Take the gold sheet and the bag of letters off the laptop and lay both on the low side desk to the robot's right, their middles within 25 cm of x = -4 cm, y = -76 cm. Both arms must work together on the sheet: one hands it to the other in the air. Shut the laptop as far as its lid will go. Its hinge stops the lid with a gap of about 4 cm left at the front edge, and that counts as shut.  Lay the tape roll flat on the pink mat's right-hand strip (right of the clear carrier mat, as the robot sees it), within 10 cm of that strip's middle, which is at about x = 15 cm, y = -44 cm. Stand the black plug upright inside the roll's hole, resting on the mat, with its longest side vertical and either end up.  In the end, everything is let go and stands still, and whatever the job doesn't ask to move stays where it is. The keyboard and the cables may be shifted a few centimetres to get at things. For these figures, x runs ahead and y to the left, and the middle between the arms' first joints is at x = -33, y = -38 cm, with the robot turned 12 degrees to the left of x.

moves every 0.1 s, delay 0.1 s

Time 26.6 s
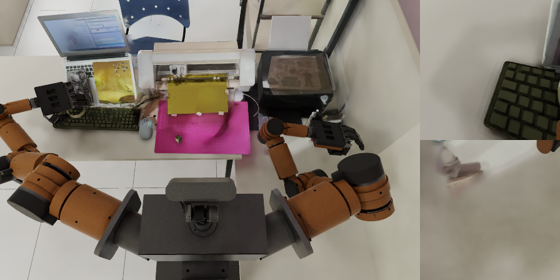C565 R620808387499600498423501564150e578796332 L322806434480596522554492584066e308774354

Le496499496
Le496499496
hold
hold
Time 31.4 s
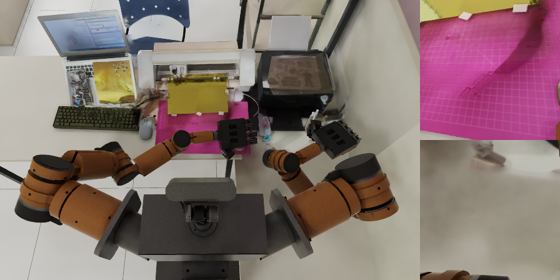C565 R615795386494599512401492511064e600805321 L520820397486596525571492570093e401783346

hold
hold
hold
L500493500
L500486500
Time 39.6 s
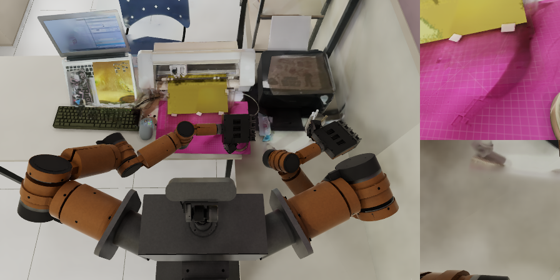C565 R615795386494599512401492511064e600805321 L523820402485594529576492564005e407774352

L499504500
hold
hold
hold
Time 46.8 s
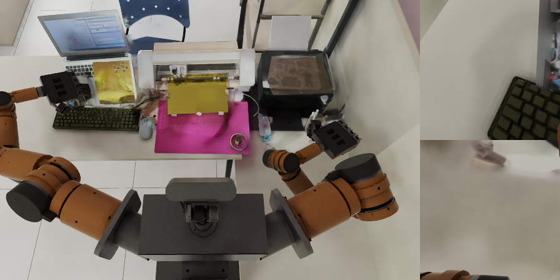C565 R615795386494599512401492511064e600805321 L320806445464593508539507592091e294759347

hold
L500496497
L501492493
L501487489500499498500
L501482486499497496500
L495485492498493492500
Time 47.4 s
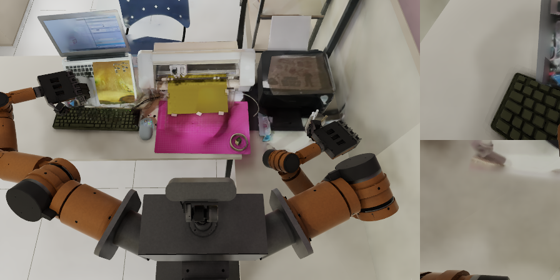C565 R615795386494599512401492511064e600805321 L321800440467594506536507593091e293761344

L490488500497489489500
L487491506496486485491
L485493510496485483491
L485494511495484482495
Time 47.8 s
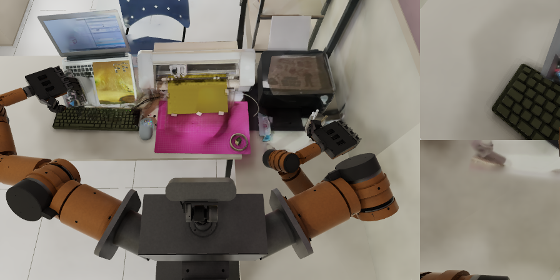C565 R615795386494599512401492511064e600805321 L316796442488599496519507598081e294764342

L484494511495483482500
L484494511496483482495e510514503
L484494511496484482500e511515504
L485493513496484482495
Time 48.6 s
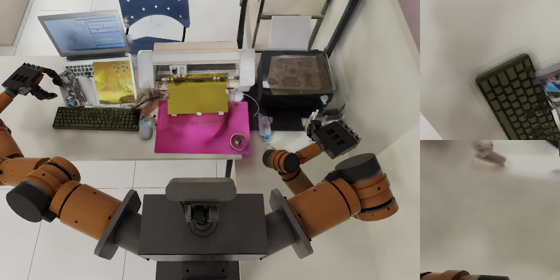C565 R615795386494599512401492511064e600805321 L301791452547588491476523594061e299772342

L484495511495484483500
L484495510495484483495
L484495510496484483500
L485497511496484483494
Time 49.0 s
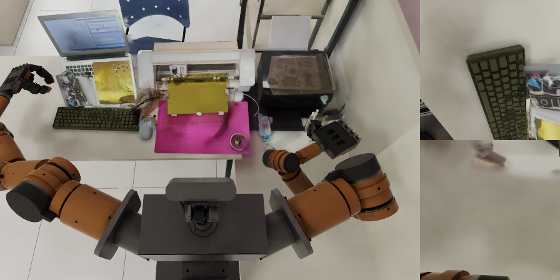C565 R615795386494599512401492511064e600805321 L294788457571571500462538584053e300775339

L486498511495485484500
L488503513496488487500
L491509516497491490500
L496515520499495494500
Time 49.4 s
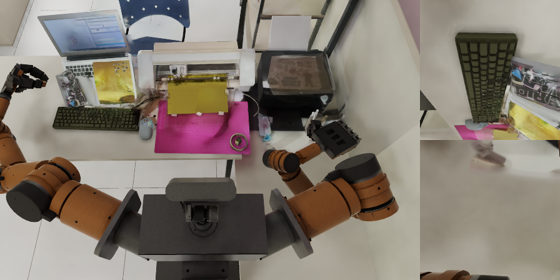C565 R615795386494599512401492511064e600805321 L289789463583554511456552573048e301776339

L499521522
L501514517
L502507511
L501504505
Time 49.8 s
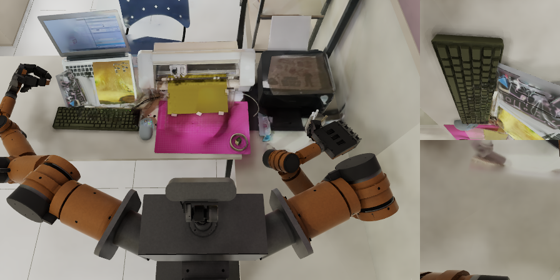C565 R615795386494599512401492511064e600805321 L289796469583554512456552573048e306777347

hold
hold
hold
L500502502499500500495
L500505504499500500495
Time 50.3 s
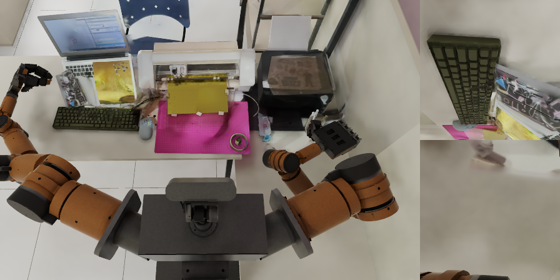C565 R615795386494599512401492511064e600805321 L289797470584554512456553573044e308776351

L500509509
L501512513
L508507512
L514502508
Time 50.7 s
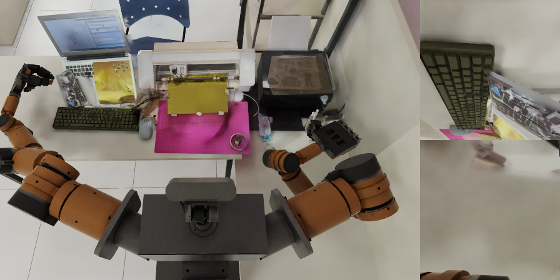C565 R615795386494599512401492511064e600805321 L290801475584554512456553572043e312775356

L516502503e501513487
L517501502
L517502501
L516501501
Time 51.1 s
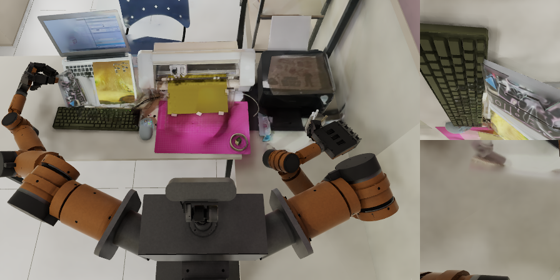C565 R615795386494599512401492511064e600805321 L297801476584553512456553573043e313778353

L512501500
L507501500
L503501500500499500460
L501500500500499500460
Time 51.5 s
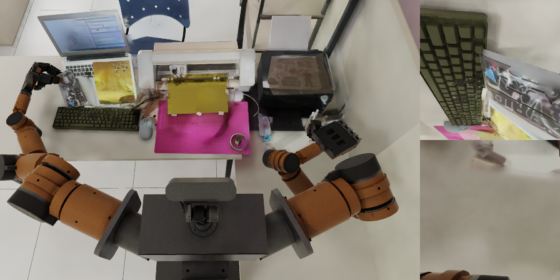C565 R615795386494599512401492511064e600805321 L301801476584553512455553572005e313780350

hold
hold
hold
hold
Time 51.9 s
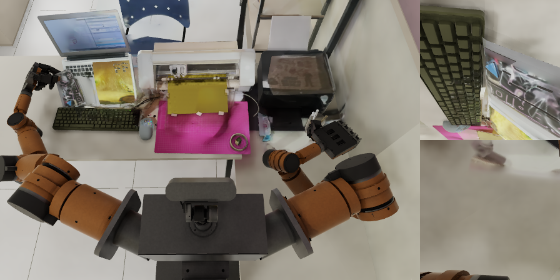C565 R615795386494599512401492511064e600805321 L301801476584553513455553572000e312781349

L500497497
L500494494
L500488488
L500482484
L500477486
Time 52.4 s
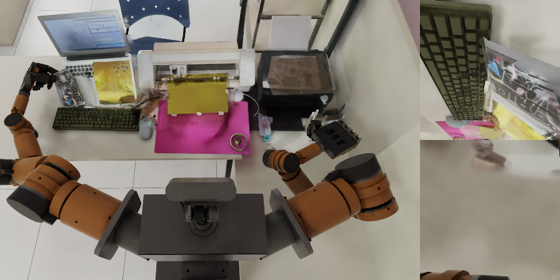C565 R615795386494599512401492511064e600805321 L301795472584553513456553572000e307779343

L500472489
L500479493
L500488496
L500494498
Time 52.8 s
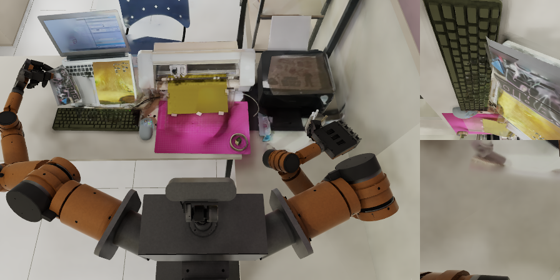C565 R615795386494599512401492511064e600805321 L301786469584553513455553572000e299775336

hold
hold
hold
R492498504503497502500 L508497500501503501500
R484495507505495503500 L516493501502505501500
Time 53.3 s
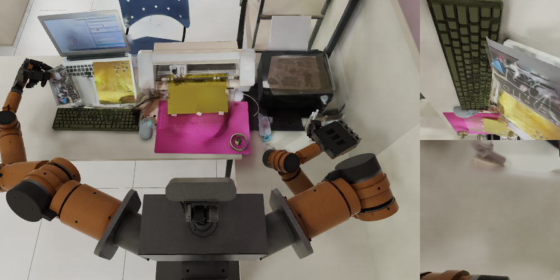C565 R613794387492599514401491509064e599805321 L302785468583554511456552573000e299774336

R468489512509491506500 L532485502506510501500
R453484518513487510500 L546480501508514503500
R447483521514485511500 L553474503509516502500e515506518
R446482521515485511500e497499510 L555475502510517502500
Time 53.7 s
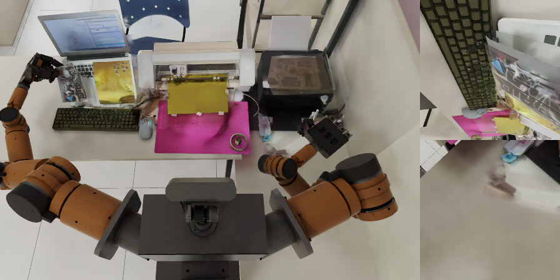C565 R595788394476593528403478489064e597805322 L320778469582558500470542585000e303777342

R446481521515485511500e501500512 L555475502510516502500
R446481522515484510500 L556476501509515502500
R446482521515484510500 L557479499507514502500
R447482521515485511500 L557482497506513502500
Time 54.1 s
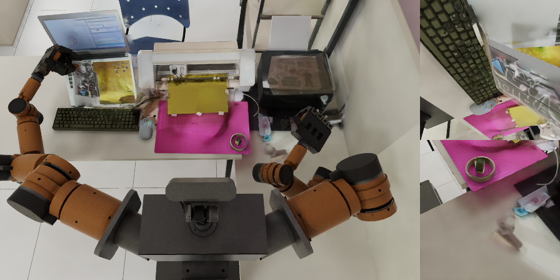C565 R571780403452578540414468461064e597805326 L345768469578561489489530595000e310778350

R447483521515485511500 L557485496506511501500
R447483521515485510500 L557486494505510501500
R449484521515486509500 L558490492503509501500
R451484521514486509500 L558492491503507501500
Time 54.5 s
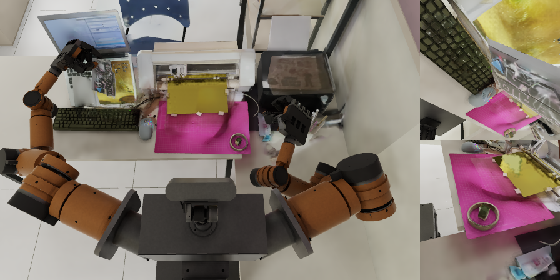C565 R548772412430558543432466435064e601805331 L369763467575564482504523597000e316779355

R466489515510490506500 L559495489502506501500
R480494509506494503500 L559498487500505500500
R490498504503497501500 L559500485500503500500e515509501
R498500501 L559501485500502501500e515508501
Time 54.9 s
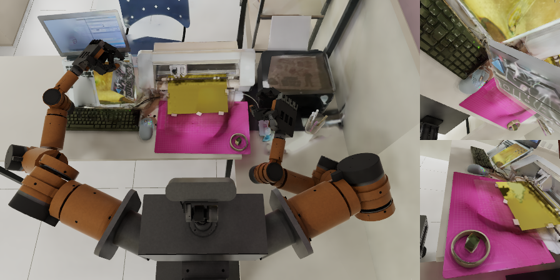C565 R537769417422548540442469425064e604804336 L395762462573565478510522597000e321780357

Re498501494 L559501485499502501500
Re498501494 L559501484499502500500
L559502484500502500500
L559502484500503501500
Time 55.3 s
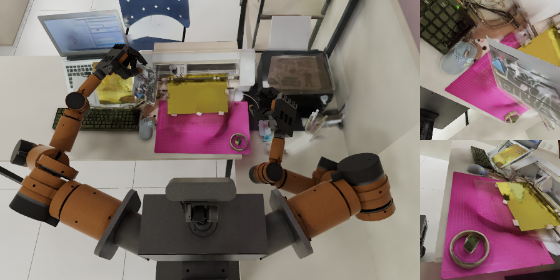C565 R537769417422548540442470425064e604804335 L420763456573564475512524596000e324778360

L559501484500503501500
L559502484500502501500e495444535
L559502484500502502500e513458533
L561503484498502501500e533482525
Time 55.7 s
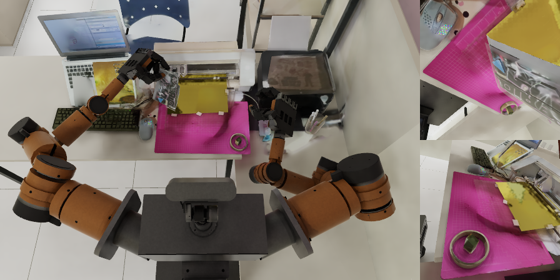C565 R537769417422548540442470425064e604804335 L445764450571565473514524596000e328767370

L562499483498503500500
L561500483499503500500
L561499483499503499500e551510507
L561500483e554512502
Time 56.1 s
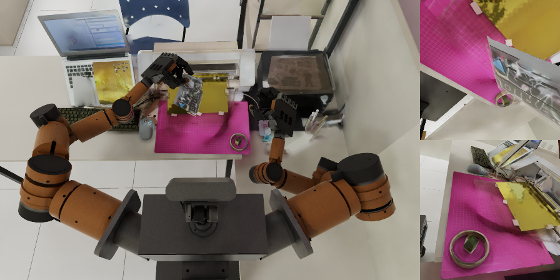C565 R537769417422548540442470425064e604804335 L471765443569565469518526595000e346764377

L561500483498502499500
L561500482498503500500
Re498501495 L558500484
Re498501494 L556500484499502500500e557510484
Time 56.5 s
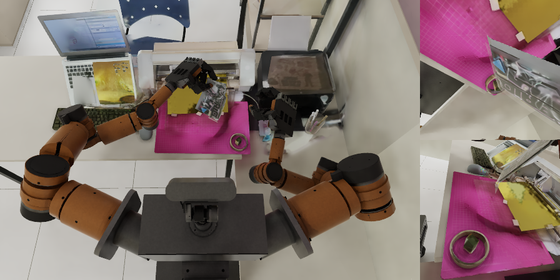C565 R537769417422548541442470424064e604804335 L497766437569564466520528594000e367767376

L540500488e542509484
L525500493
L511500497
L503500499
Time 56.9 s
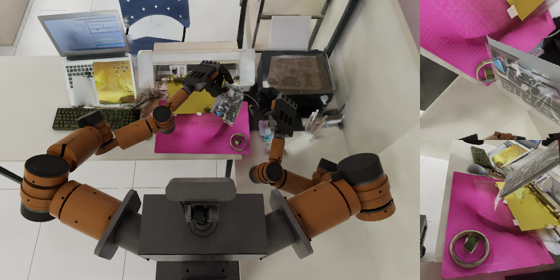C565 R537769417422548540442470425064e604805334 L509766434568564465521529593000e381769373

L500500500
hold
hold
R496502502
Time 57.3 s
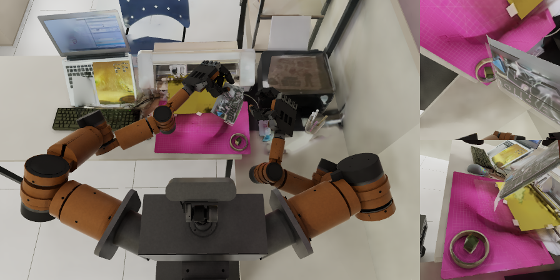C565 R537769417422548540442470425064e604805334 L509766434568564465521529593000e382769372

R493504503501499501500
R486508505502497501500
R480512508503496501500
R478512508502498501500
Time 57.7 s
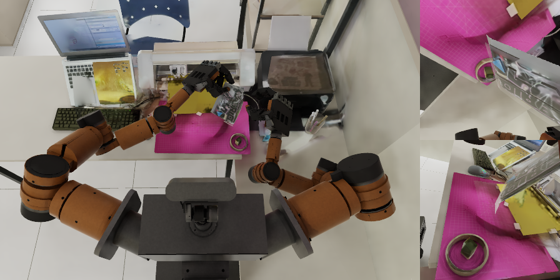C565 R531772419420545539445470422064e603804335 L509766434568564465521529593000e382769372

R478511507501499500500
R479508505
R481507505
R486505503
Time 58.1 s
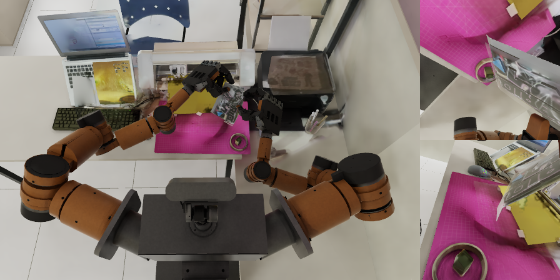C565 R522776422419545538446471421064e599803336 L509766434568564465521529593000e382769372

R491503502
R495502501500500500460
R498500500500500500460
R500500500500500500476
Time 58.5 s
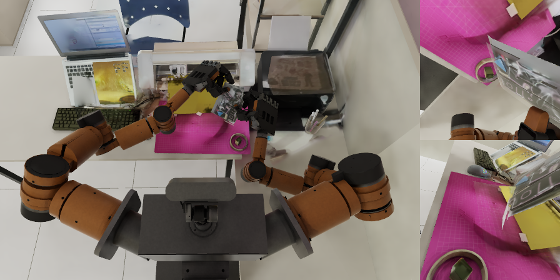C565 R520777422419545538446471421024e596803337 L509766434568564465521529593000e382769372

R500500500500500500477
hold
hold
hold
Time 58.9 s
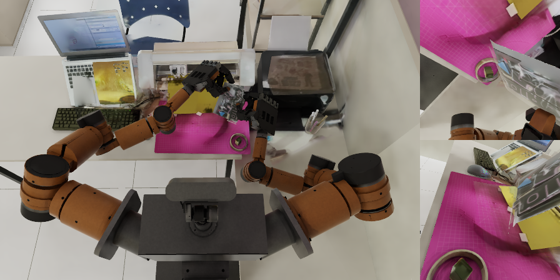C565 R520777422419545538446471421000e596803337 L509766434569564465521529593000e381769373

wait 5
L499499501500501500507
L498499501500501500507
L497497503500500500514
L496495504500500500510
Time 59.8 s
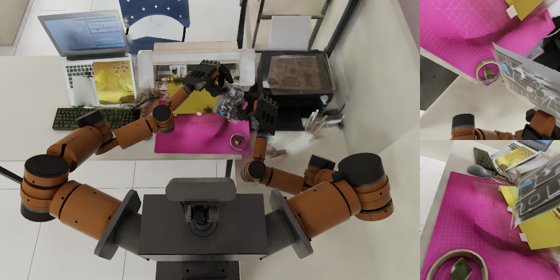C565 R520777422420545539446471421000e596803337 L508765434568564464522529593010e380769373

L493493505500500500537
L491492506500500500532
R509505498498501500500 L486488512500500500519
R517509497496502499500 L480484517500500500507
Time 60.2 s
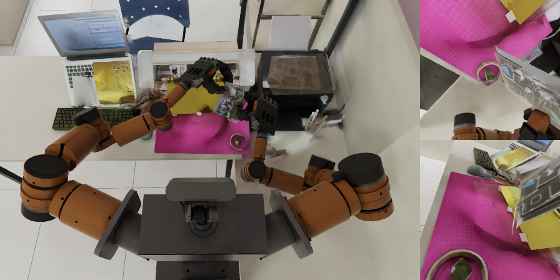C565 R521778422420545538446470421000e598803336 L504762438568564464522529593054e375766376

R533519494491505499500e516505491 L467494514503502504505
R547527491488507499500e522506484 L457506509505504507500
R551529490487507498500 L450516506506504510506e451493507
R552530491486507498500 L446523504507505512505
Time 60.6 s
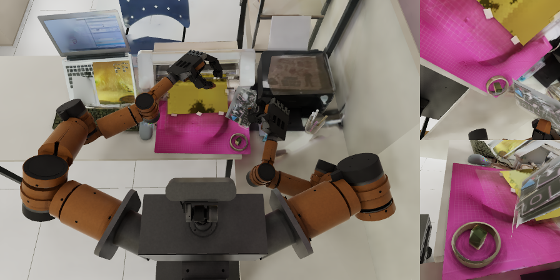C565 R539788419425554537438460432000e605805330 L487763442559573466524525594063e360760381

R551529491487507499500 L445524502507506512506
R552529490487507499500 L443524503508505513505
R550529489487507499500 L443523504507505513506
R548529488487507499500 L443522503507504513505
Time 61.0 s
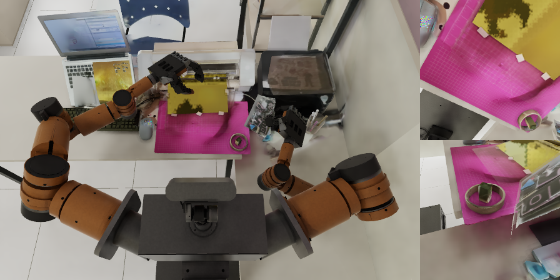C565 R561800415429563533431449448000e614806321 L463773442541586469528520594073e339756380

R539527484487507499500e507500475 L443520503507503513505
R531525480487506500500e500500473 L443519503507503513500
R520523472486505502500 L442517503507503514500
R511520467487504502500 L441517502507503515500
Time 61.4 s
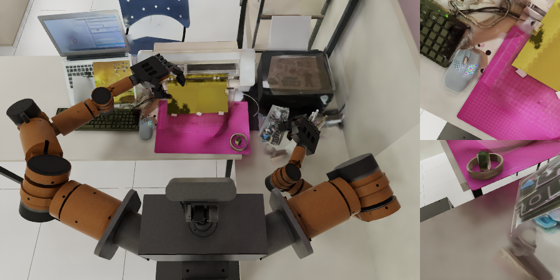C565 R575811406432569526427441466000e615806311 L439781443521595478530516594079e322751375

R496517461488503503500 L441515503507502515506
R485516455488503504500 L441515503506501514506
R477514451488502505500e472496469 L441514502507501514505
R474514448487501505500e473494469 L442514501507501515500
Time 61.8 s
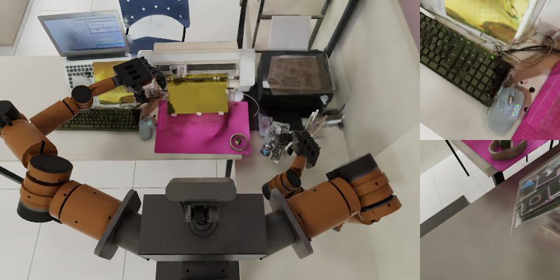C565 R570818387430569516429432481000e609805301 L413788444499599488529512595087e309743368

R480519460490501504500 L445516501505501513500
R486524474494501503500 L447517501505501512500
R499526487497500501500 L459521499503500508500
R510525497 L472524498
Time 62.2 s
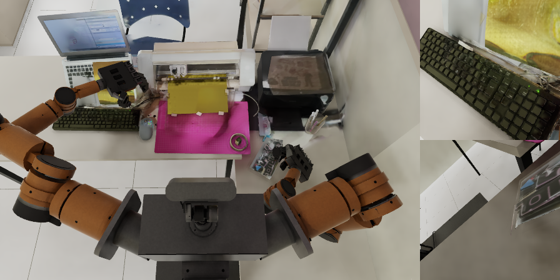C565 R565827375427567510432427489000e607804293 L392794444481598497529509595088e301739361

R516523500499500497514e523501502 L483519497
R517521500499500495506e518501504 L490513497
R514518501499500489508 L496506499e499513496
R512518499497500484508 L499502499e500512498
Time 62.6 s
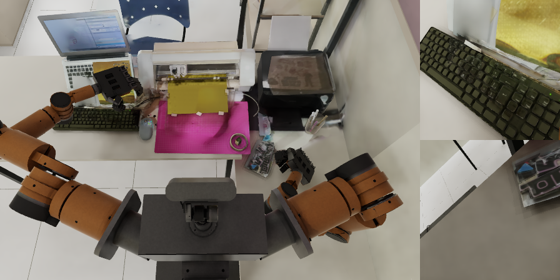C565 R572837375433574509425434490009e612804293 L387800443482598495529510595088e298742358

R507513500498500483509 L498501501
R505509501498500483505
R504508501498500484507
R503508501498500484505e486503518
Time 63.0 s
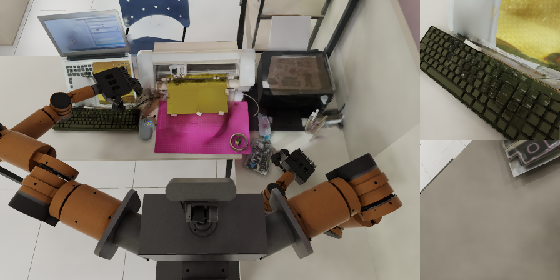C565 R575842375455589506411455492023e607805298 L387800443481598496529510595088e298745358

R502506500498500489500e491503516
R500502501499500494500
R502500500500500497506 Le501506500
R502499500500500499507 Le501507499
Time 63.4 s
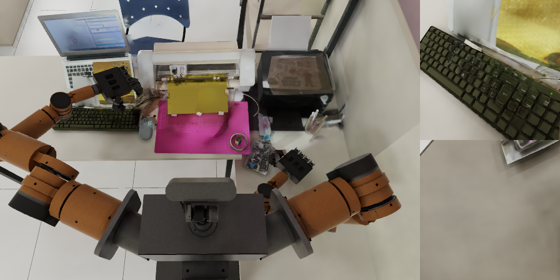C565 R575843375465594505406466493029e603806302 L387800443481598495529510595088e298745358

R504497499500500500516
R506495499500500500513
R508495499500500500518
R509494499500500500513
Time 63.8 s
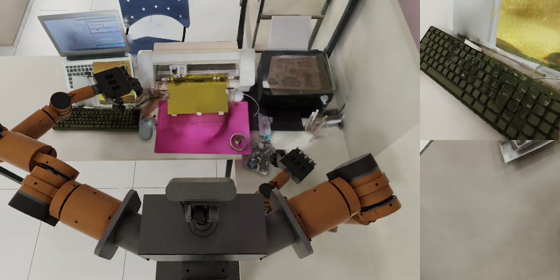C565 R578841374465594504406466493055e605806302 L387800443481598496529510595088e298746358

R510495499500500500517
R511496499500500500512
R512494498500500500516
R511492498500500500512
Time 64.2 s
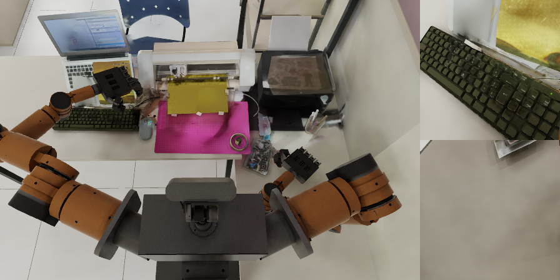C565 R582839374465594504406466492081e608806302 L387800443481598496529510595088e298746358

R508479499
R506467500
R503462501
R502461500e482499499
